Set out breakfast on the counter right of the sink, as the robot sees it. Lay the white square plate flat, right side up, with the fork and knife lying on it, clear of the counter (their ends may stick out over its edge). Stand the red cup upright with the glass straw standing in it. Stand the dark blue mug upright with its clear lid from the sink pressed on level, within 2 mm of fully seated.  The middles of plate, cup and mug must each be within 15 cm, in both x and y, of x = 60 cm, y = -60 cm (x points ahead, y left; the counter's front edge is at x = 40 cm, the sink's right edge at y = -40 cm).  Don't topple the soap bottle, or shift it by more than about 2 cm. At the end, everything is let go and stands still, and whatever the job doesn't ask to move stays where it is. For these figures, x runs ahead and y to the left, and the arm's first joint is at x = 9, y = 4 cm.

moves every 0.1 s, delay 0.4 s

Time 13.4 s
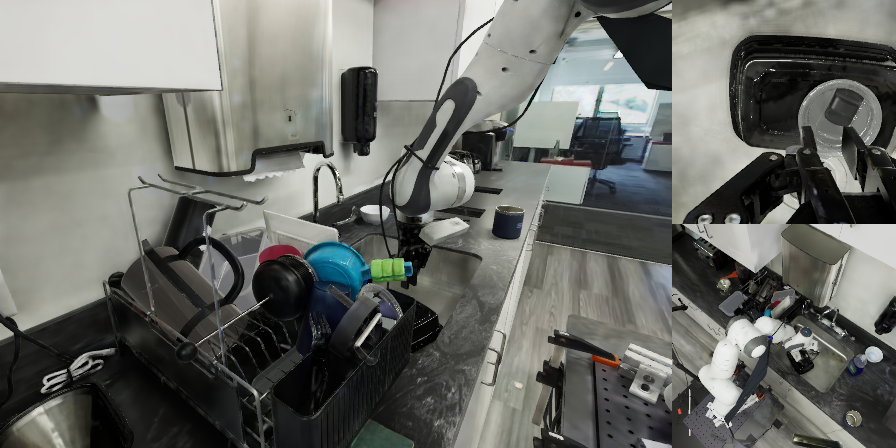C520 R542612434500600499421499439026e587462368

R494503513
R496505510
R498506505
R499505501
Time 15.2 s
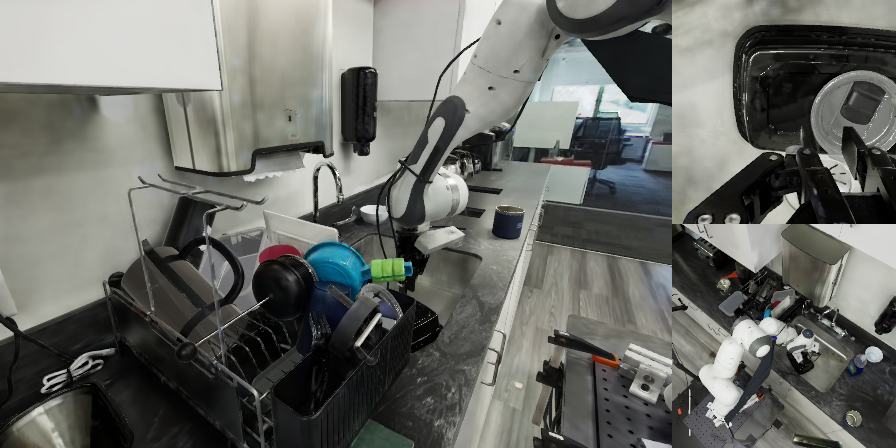C520 R541617438501600499419500441026e584467372

R502500498
R502500498
R502500499
hold
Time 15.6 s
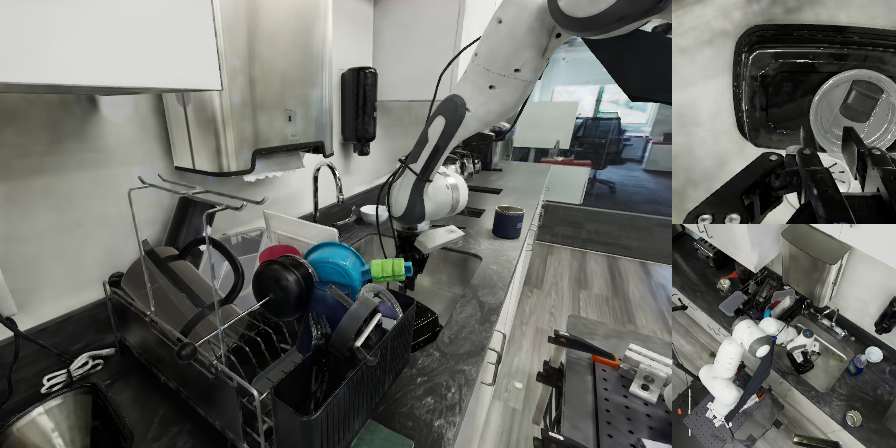C520 R541617438500600499419500441026e584467371

hold
hold
hold
R502500499501506500500
R503500498501512500500
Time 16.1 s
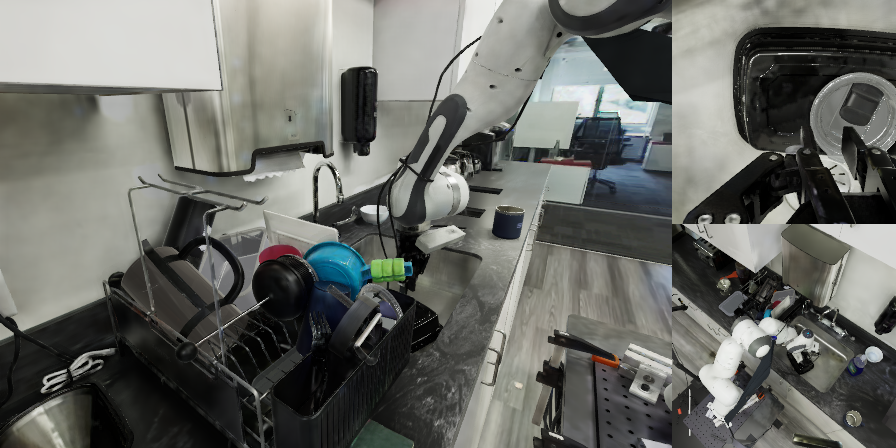C520 R542617438501600499419500441026e584467371

R504500496501517500500
R504500495501520501500
R503500494501520501500
R502500494501520501500
R500500497502514501500
R498500499502509502500
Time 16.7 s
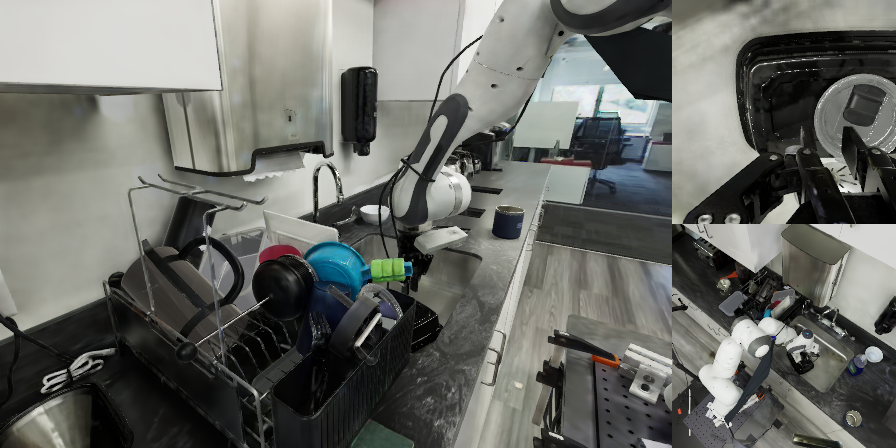C520 R543617437501600499413501450026e584466371

R497511501502504502500
R497521502502503502500
R497529502502502502500
R496535503
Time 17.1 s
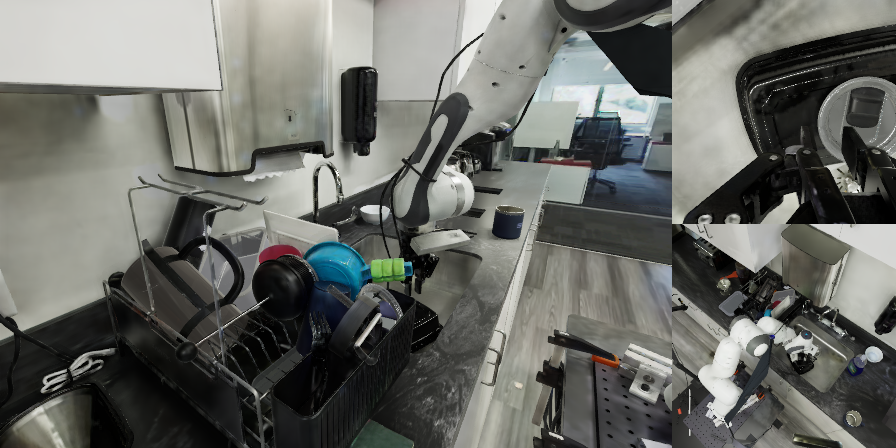C520 R545617435502600498406501466026e584466369

R495536504
R494534505
R492530507
R491527509
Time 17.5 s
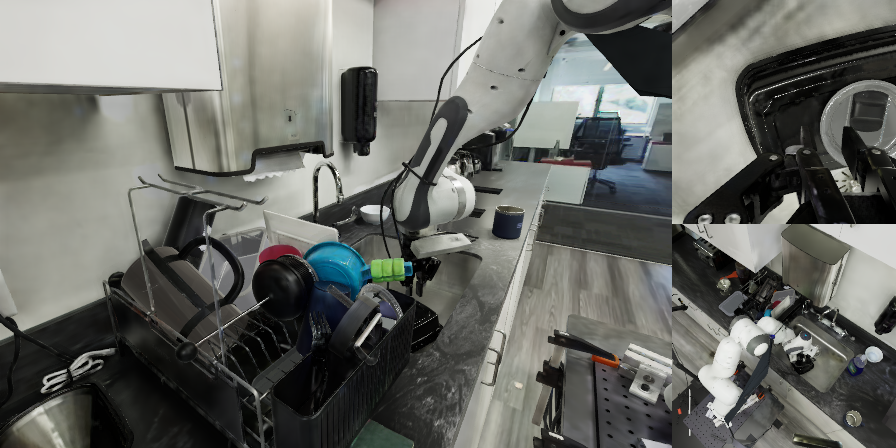C520 R545619434502600499405501468026e583467369

R490521509
R491517509
R491513509
R491511508
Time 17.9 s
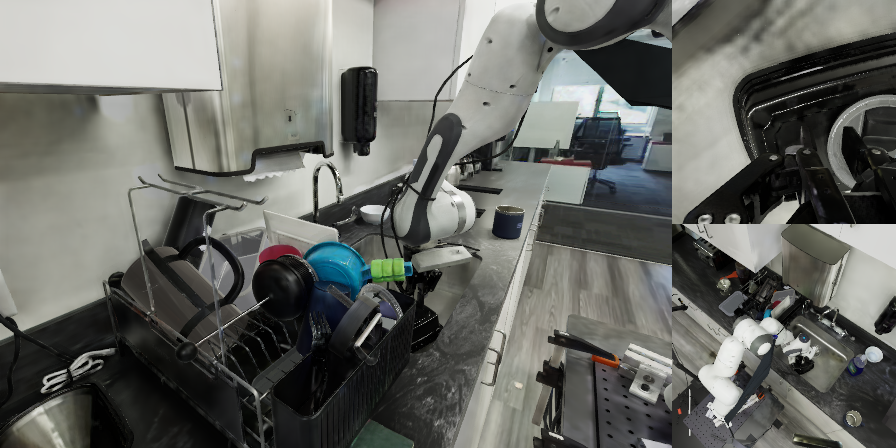C520 R546626433502600499405502469026e580471372

R491510508
R491510507
R494510506
R496508505
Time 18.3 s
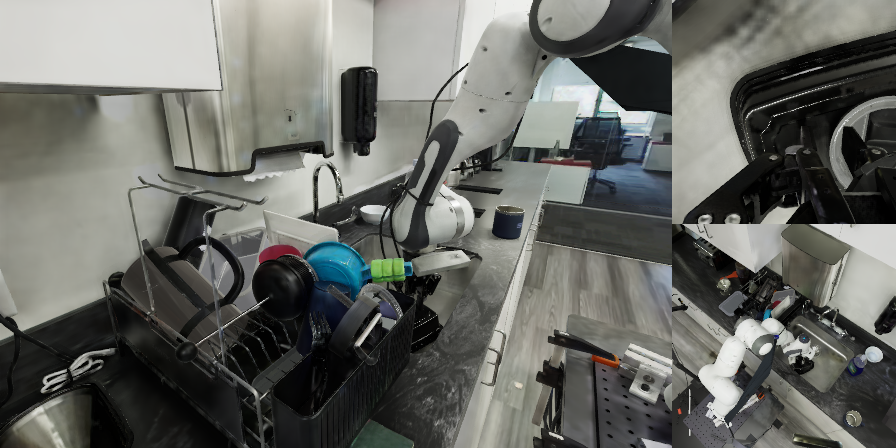C520 R546628433502600499405502469026e579473373

R498505503
R499502501
hold
R500501499
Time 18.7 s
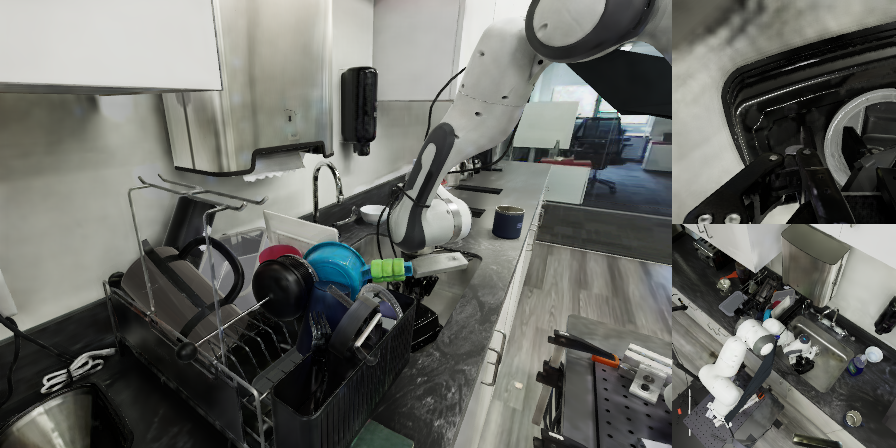C520 R544630435500600500405500469026e579474374

R501501499
R501501499500500499474
R501502498500500499474
R501502498500500499477
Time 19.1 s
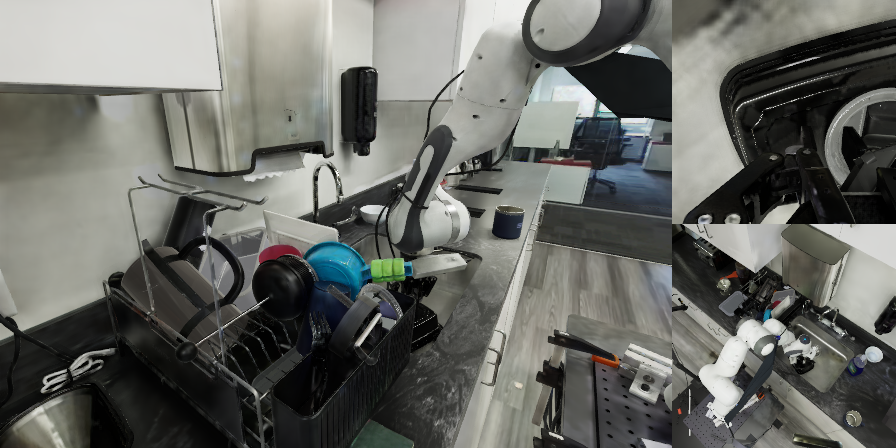C520 R544631436500600500405500469026e579475375

R503502498500500499486
R503502498500500499491
R503502498499500499491
R503488498499500499491
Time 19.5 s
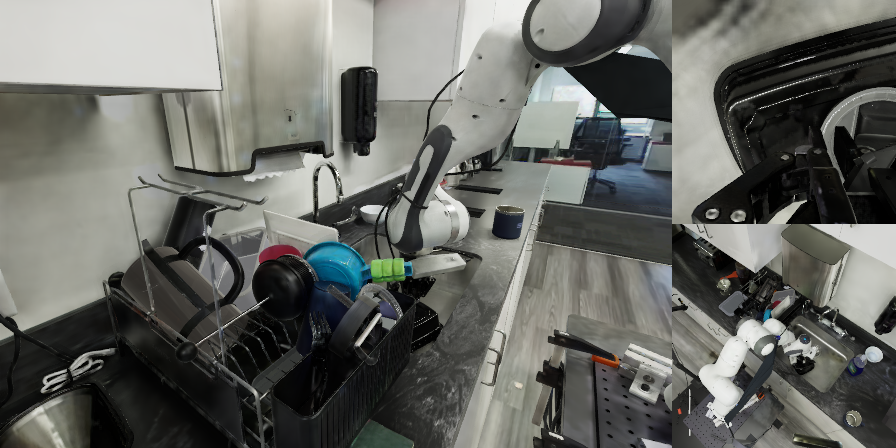C520 R543630436499600500405499469012e579475375

R503474498
R506454500
R510435502
R520422506
R529416508499500498491
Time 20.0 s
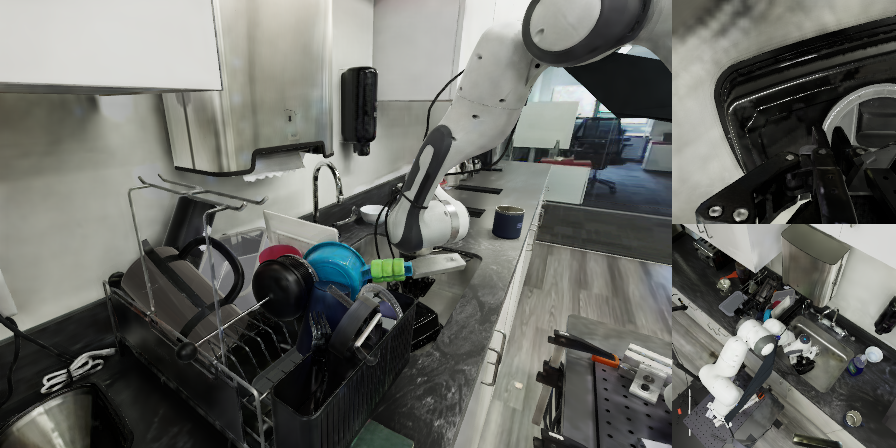C520 R543630436499600500405499469009e579474374

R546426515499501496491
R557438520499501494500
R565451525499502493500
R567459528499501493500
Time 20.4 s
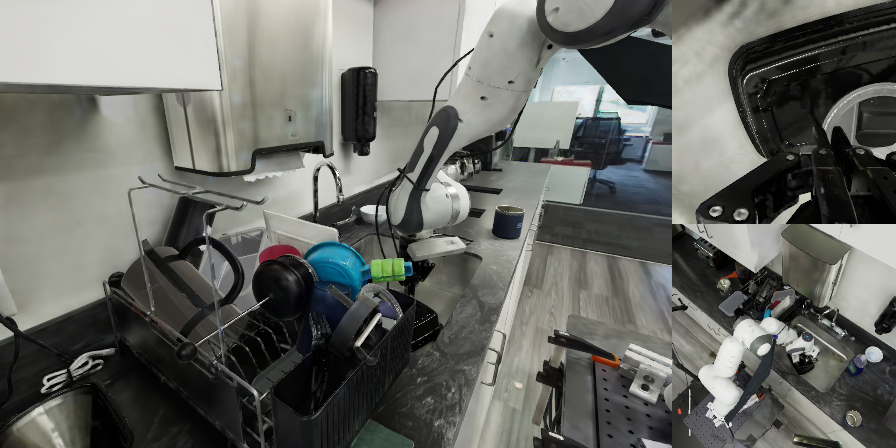C520 R544619441499600502405500468004e582469371

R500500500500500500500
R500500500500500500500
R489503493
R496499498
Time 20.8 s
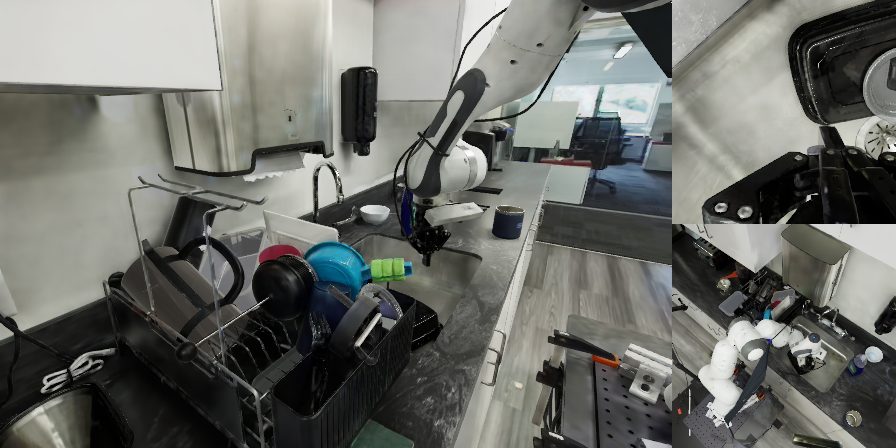C520 R559602451504600503405505469000e590460368

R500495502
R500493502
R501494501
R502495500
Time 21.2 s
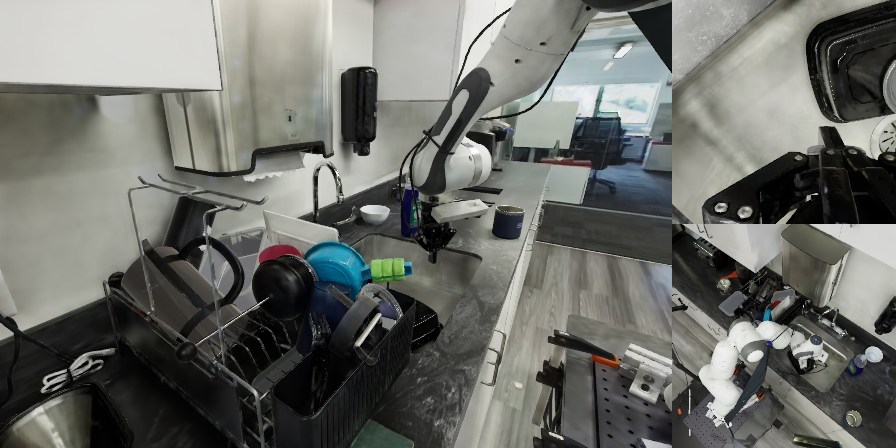C520 R561603452504600503406505468000e592460369

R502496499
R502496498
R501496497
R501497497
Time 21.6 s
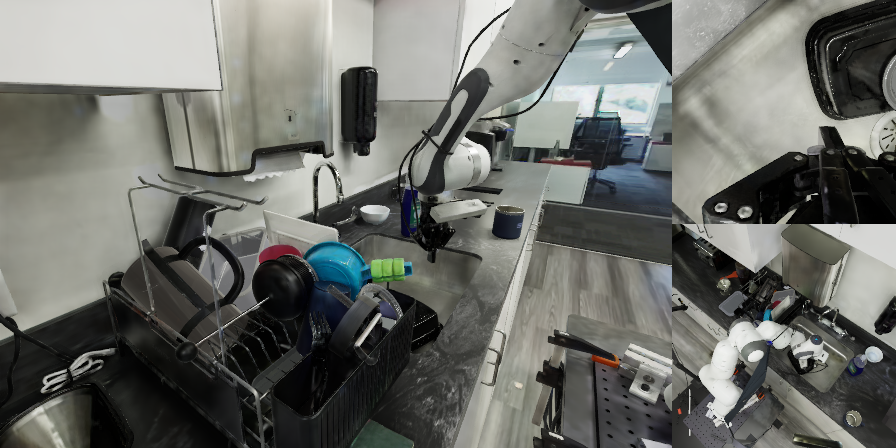C520 R561603453504600504405505468000e591460369

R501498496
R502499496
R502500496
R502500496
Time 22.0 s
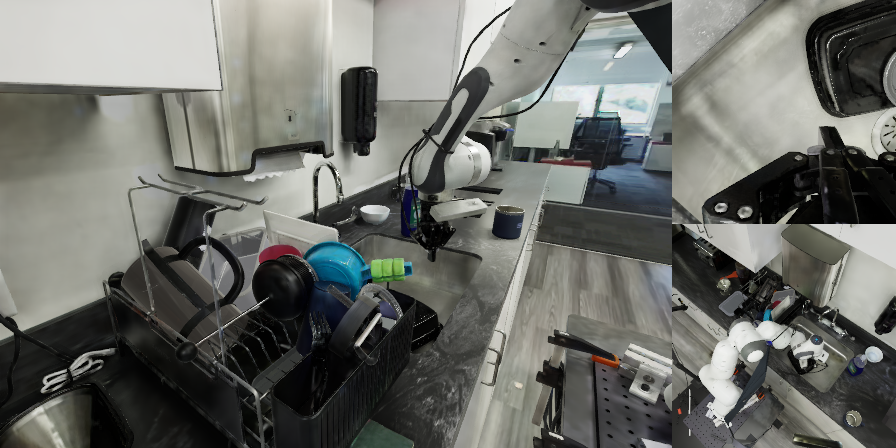C520 R561602454504600504405505469000e592460369

R501500497
R500500498
hold
hold
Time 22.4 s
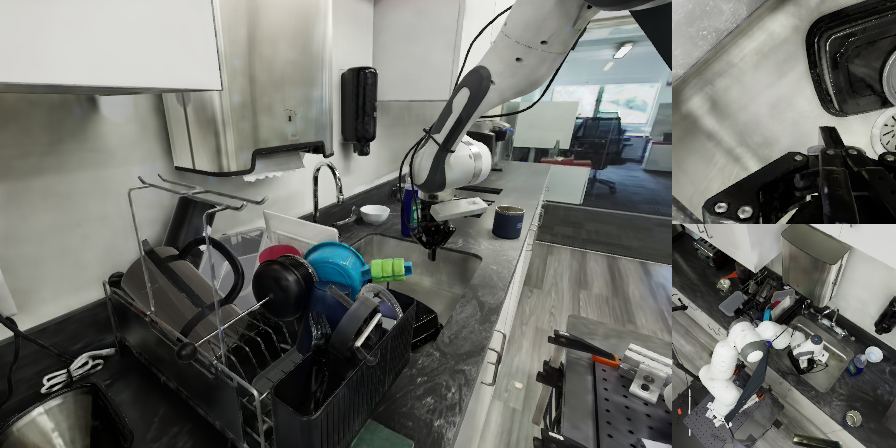C520 R561601453504600504405505469000e592459369

hold
hold
hold
R492506496500499500514
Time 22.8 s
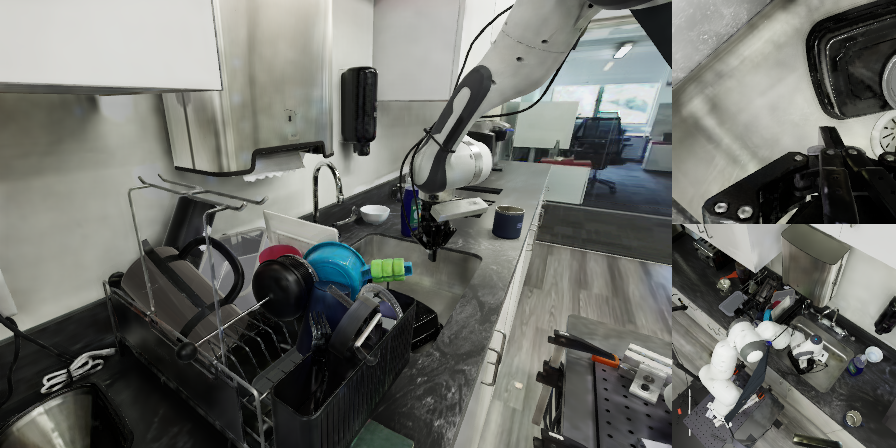C520 R561602453504600504405505469000e592459369

R484512491499498501505
R475521486499498502510
R467528483498497502500
R463534482498497503512
R461537485499498504506
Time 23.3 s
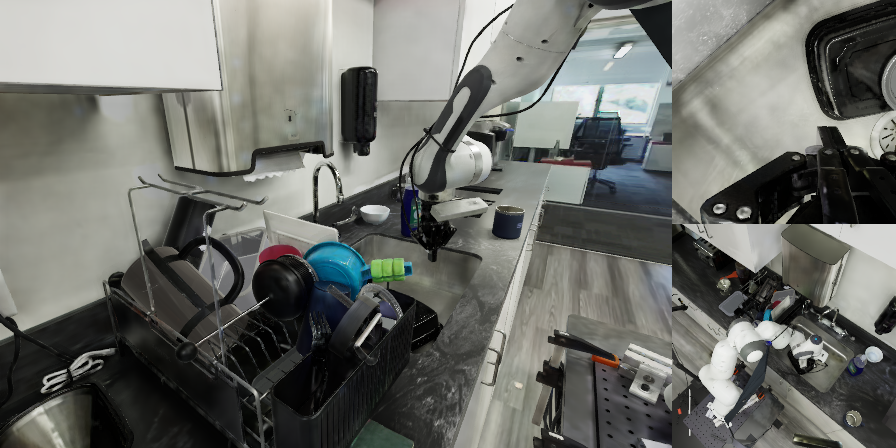C520 R560602452504600504405505469006e592459369

R462536490500498504509
R465534495501499504500
R475526501501499503500
R482519506501500503500
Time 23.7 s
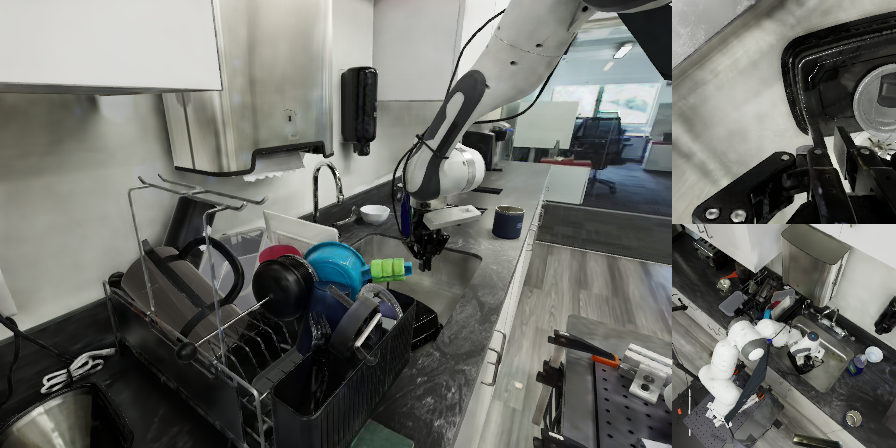C520 R553606445504600500406504465016e589461369

R488513509502501503500
R490510509502501503500
R491509508502501503500
R491510508501501503500
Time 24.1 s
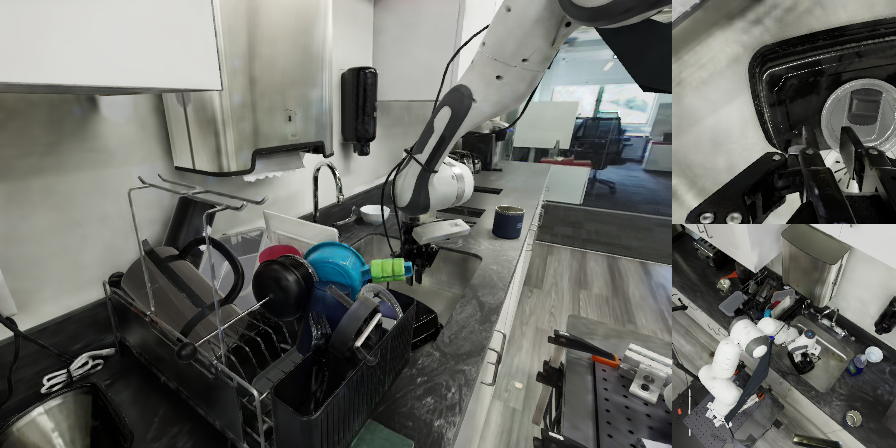C520 R546613440503600499407502462023e586464370

R493509506
R495508505
R498505504
R500502502
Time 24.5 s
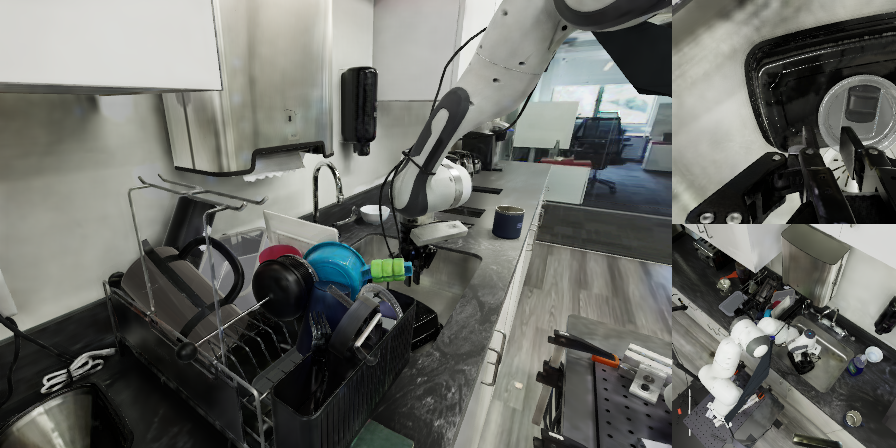C520 R545613441502600500407502463023e585466370

hold
R500498499
R500497499
R500497498
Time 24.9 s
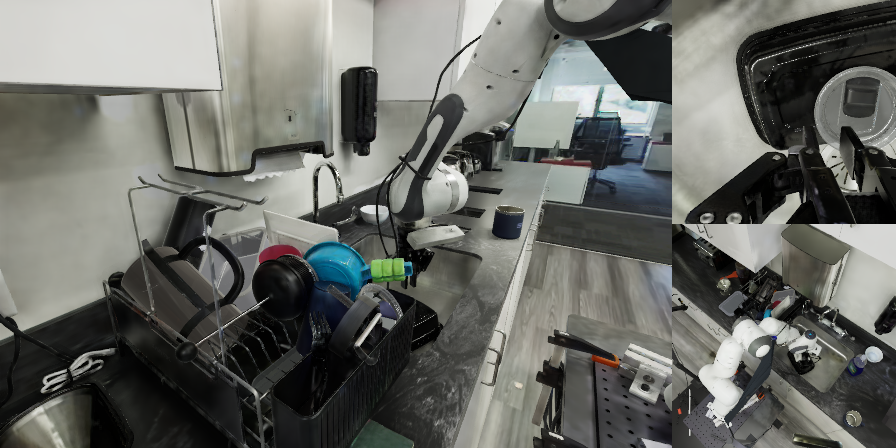C520 R543616443500600500407501464023e584468372

R501498498
R501498498
R501498498
R501498498
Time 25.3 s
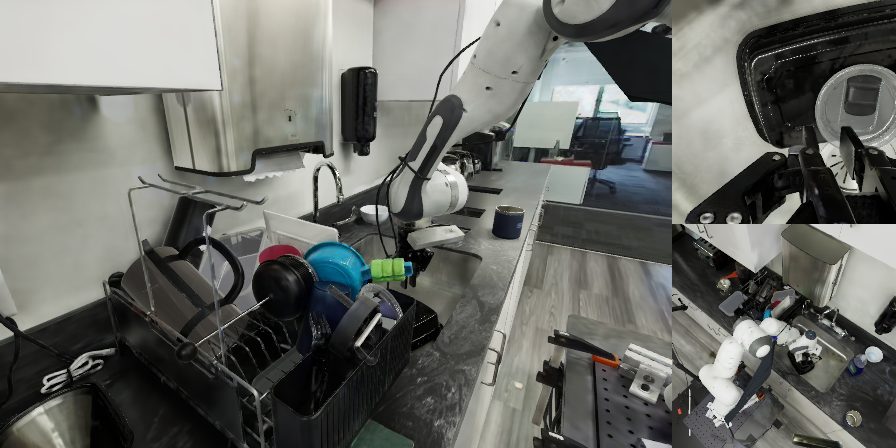C520 R543616443500600500407500463023e584468372

R501498498
R501498498
R501498498
R501498498
R501498498
R501499498
R502499497
R501500498
R501500498
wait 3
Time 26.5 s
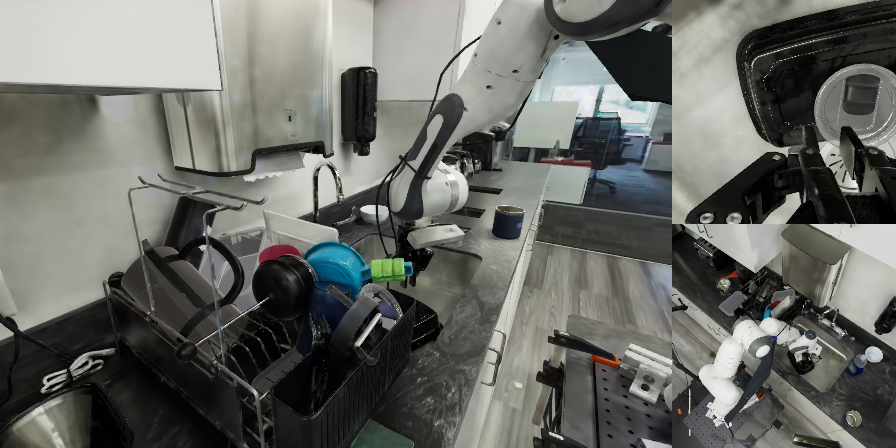C520 R543616443500600500407500463023e584468372

hold
R500510498
R500521495
R500529496
R499536500
R499537505
R499535508
R498531511
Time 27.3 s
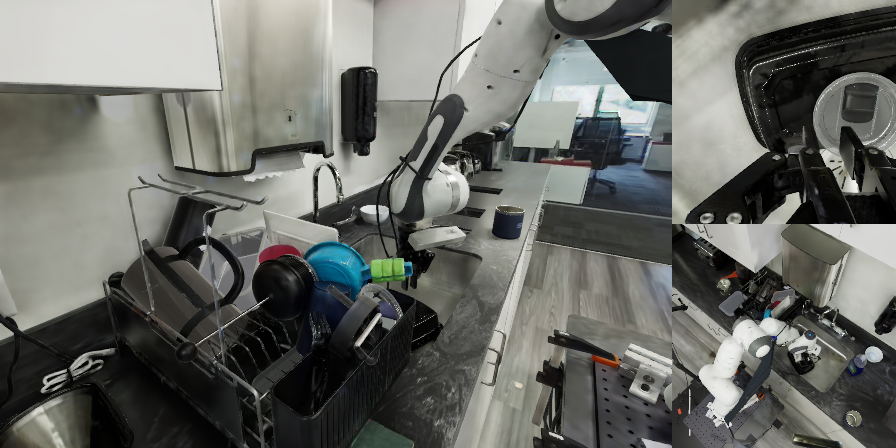C520 R543617441500600499407500463023e584468372

R496528513
R495521513
R495516512
R495512512
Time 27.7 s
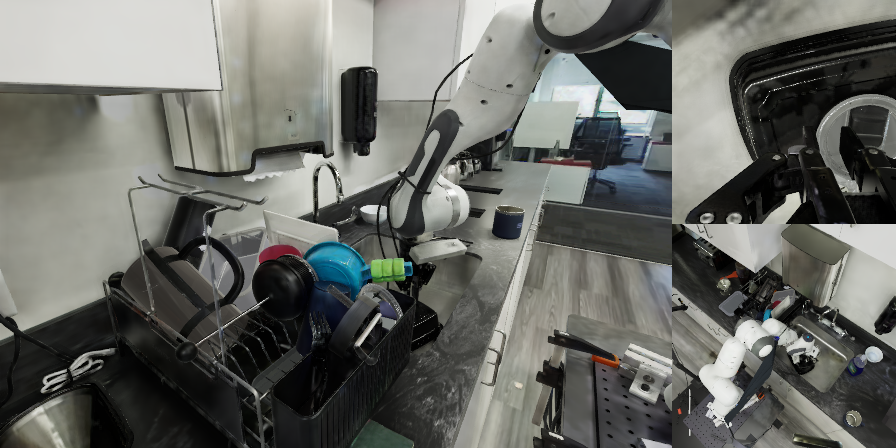C520 R544624438501600498407500463023e582471374

R495510511
R495510511
R495510510
R497510509
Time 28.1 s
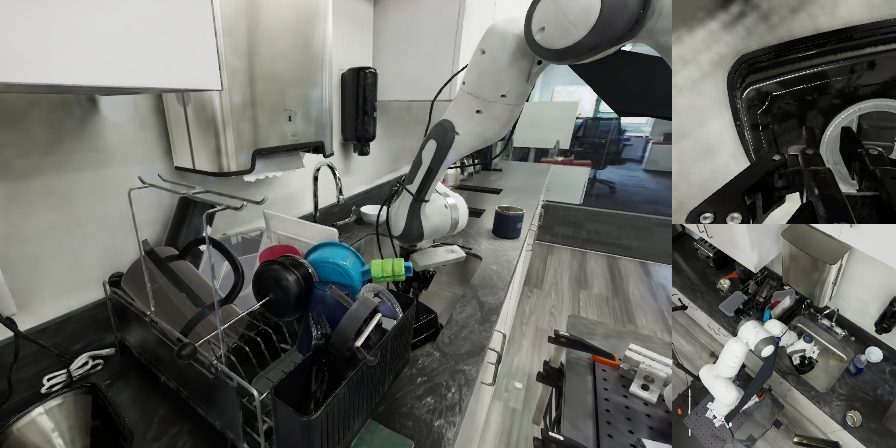C520 R545628439501600498407500463023e580474376

R498508506
R499505504
R499501501
hold
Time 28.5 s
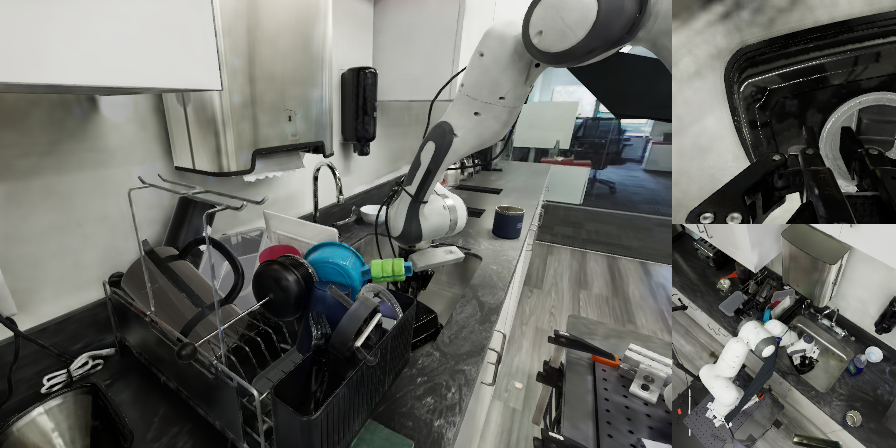C520 R544629440500600499407500463023e580475376

R500501498
R500501498
R500501498500500500477
R500501498500500500477
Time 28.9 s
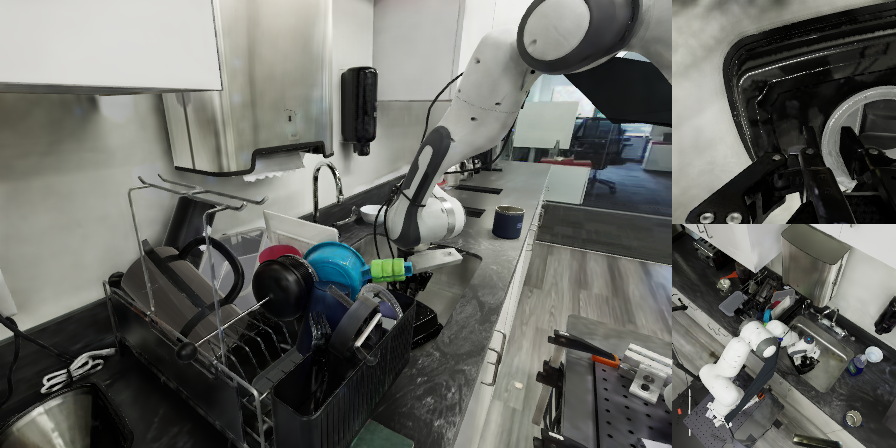C520 R543630442500600500407500463023e580477377

R501501498500500500480
R503500499500501499489
R503500499500500499491
R503500499500500499491
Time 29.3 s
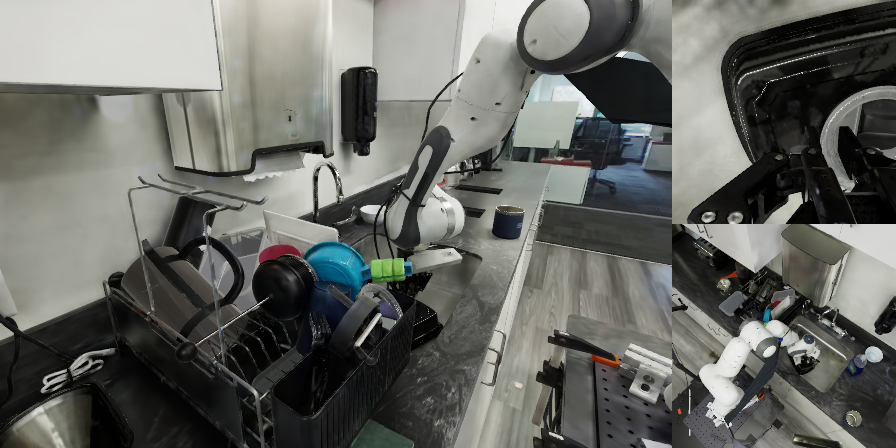C520 R543631442500600500407500463016e580477377

R503500499500500499491
R503500499
R503501499
R503501499
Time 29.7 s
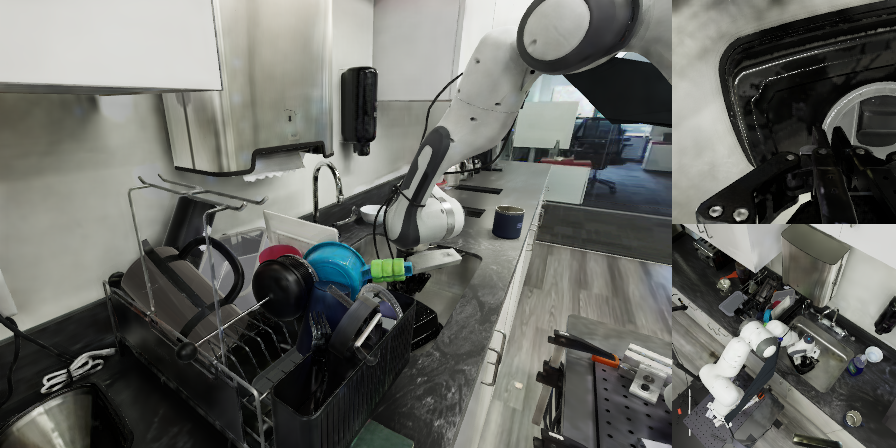C520 R543631442499600500407500463009e580477377

R503487499
R503473499
R507454501
R511435502
R522423505
R531417507499501497491
R547427513499501495491
R559438519500501494491
R567450523500501492491
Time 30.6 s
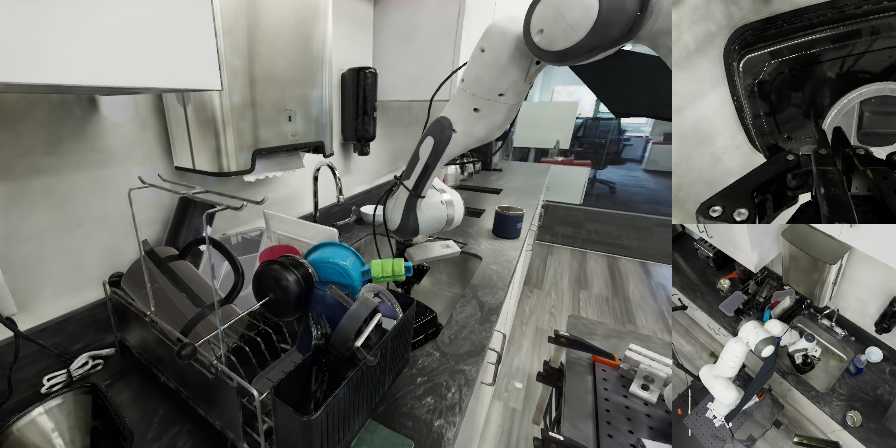C520 R542623445499600502407499463009e582473375

R570458526500501492491
R570462528500501492491
R569462529500500492491
R567461531500500493491
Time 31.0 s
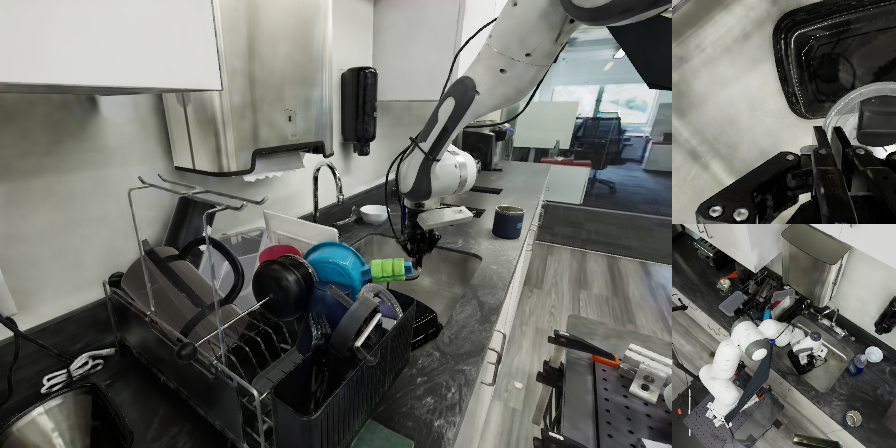C520 R552605453501600504407503463009e589463371

R565459533500500493491
R564458534500500493491
R564458535500501492491
R564459535500501492491
